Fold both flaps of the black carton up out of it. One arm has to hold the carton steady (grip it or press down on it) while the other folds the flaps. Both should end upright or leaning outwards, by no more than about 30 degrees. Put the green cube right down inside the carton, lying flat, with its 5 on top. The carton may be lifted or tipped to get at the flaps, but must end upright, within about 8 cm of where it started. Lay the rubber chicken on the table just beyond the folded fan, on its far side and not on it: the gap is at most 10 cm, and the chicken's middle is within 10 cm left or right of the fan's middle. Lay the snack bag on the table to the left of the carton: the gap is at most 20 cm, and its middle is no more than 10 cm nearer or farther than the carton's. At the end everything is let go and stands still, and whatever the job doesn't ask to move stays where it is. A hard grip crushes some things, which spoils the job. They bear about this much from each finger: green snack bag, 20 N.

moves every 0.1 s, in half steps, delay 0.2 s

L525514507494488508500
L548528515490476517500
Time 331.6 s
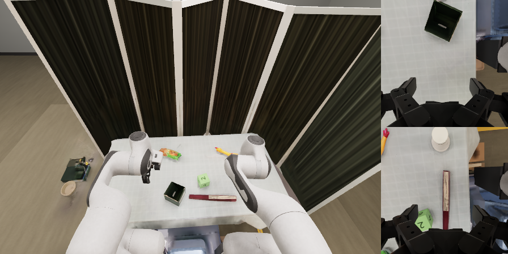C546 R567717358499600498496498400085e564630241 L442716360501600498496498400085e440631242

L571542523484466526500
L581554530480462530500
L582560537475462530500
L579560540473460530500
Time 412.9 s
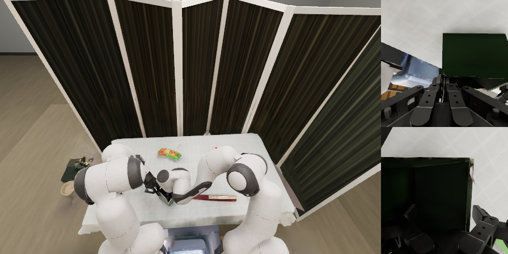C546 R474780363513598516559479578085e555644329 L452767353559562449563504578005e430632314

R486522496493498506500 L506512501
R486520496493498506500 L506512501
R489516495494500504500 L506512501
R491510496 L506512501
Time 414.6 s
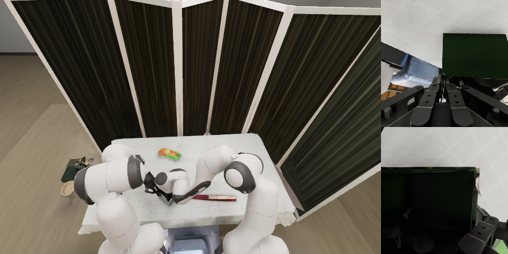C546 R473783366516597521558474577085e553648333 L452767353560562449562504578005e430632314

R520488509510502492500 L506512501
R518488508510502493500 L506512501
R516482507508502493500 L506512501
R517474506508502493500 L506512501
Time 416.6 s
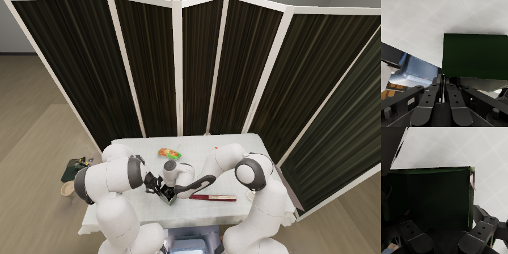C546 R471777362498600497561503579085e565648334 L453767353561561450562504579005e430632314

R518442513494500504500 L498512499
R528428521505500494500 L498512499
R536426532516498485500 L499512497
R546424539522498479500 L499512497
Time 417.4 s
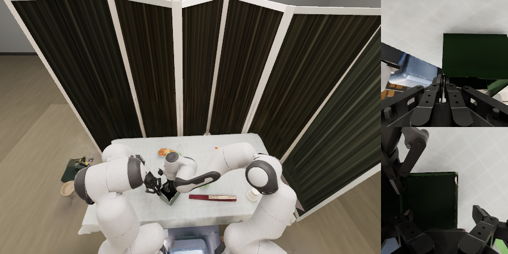C546 R472762366497600500559502580085e571643329 L453767353561562450561504579005e430632314

R550478531510502487500 L499512497
R540484523505500489500 L499512497
R537488519504500491500 L499512497
R536488518504498491500 L499512497
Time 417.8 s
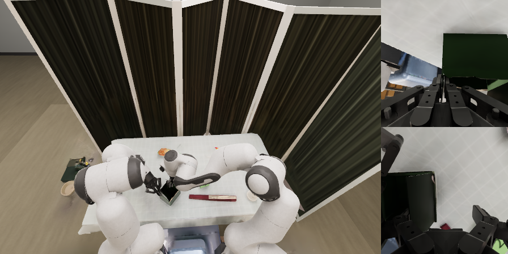C546 R478758373504600509561490579085e569638323 L453767353561562450561504579005e430632314

R535488520504498491500 L499512497
R533486519504498491500 L499512497
R530488516504496491500 L499512497
R527488512503496493500 L499512497
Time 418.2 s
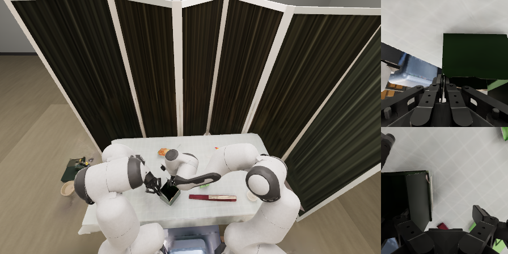C546 R479757375505599509561490578085e569638322 L453767353561561450561504579005e430632314

R526490510503496493500 L499512497
R525490509501496492500 L499512497
R525490509501496492500 L499512497
R521490507503498493500 L499512497
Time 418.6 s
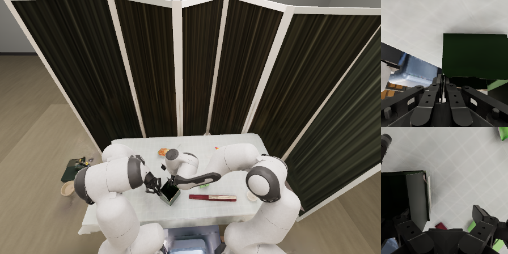C546 R480757375506599510561489578085e569637322 L453767353561561450561504579005e430632314

R514492504 L499512497
R507496499 L499512497
R502500495 L499512497
R501504492 L499512497
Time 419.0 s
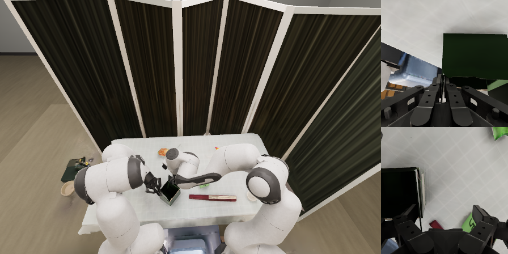C546 R483755377509599512560485579085e569636320 L453767353561561450561504579005e430632314

R500506491 L499512497
R499506493 L499512497
R500504496 L499512497
R499504497 L499512497
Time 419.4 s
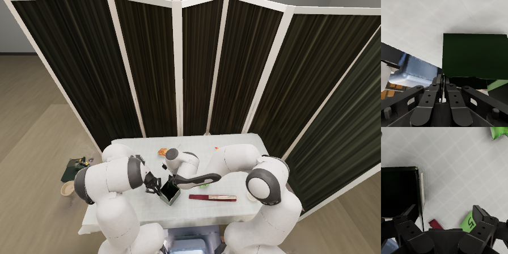C546 R483755377509599512560485579085e569636319 L453767353561561450561504579005e430632314

L499512497
L499512497
L499512497
L499512497
R494472493496500505500 L500504500
R490444484490500507500 L502496501500500500496
R491440485492498507500 L502496501
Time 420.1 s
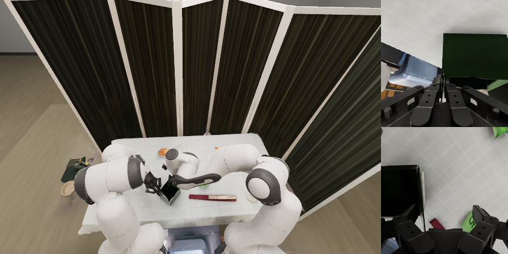C546 R483756376509599511560486579085e569635319 L453767353561561450561504579005e430632314

R511430494491490505500 L502496501500500500526
R528426502488480503500 L502496501500500500526
R547446508487468499500 L502496501500500500525
R557466515489462495500 L502496501500500500514
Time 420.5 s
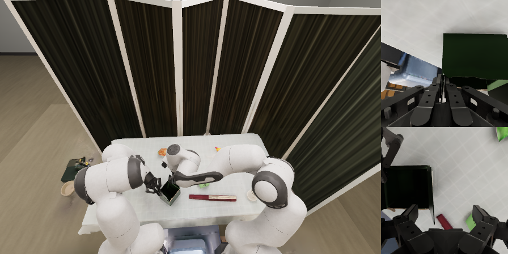C546 R483746373505600505557494582085e573634316 L453767353561561450561504579017e430632314

R559486516489456495500 L494480508
R556496512489454495500 L487466514
R554500511489452495500 L473450525
R555502514491452496500 L463434534
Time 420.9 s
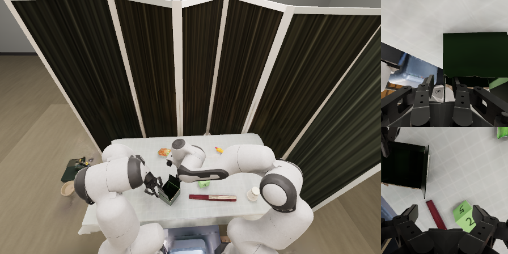C546 R493743376510600502538495592085e579633313 L453767353561561450561504579030e430632314

R550506512493456497500 L444424541
R543510511493460497500 L431422546
R537512510495464496500 L424424547503502503500
R537518510496464494500 L418430546508504510508
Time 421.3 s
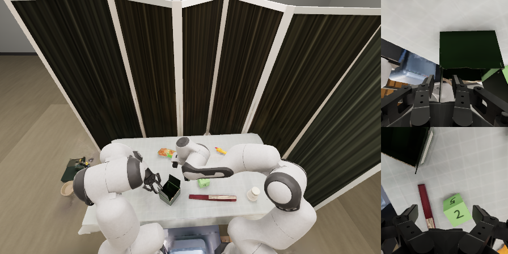C546 R502744378515599500516498599085e583635314 L449760359562561451561503579030e430632313

R541526512498464490500 L415434543513504519508
R536526512500468491500 L425442534515504520506
R542540515501466487500 L424442532521506527508
R545552518501464483500 L418442531525506531508
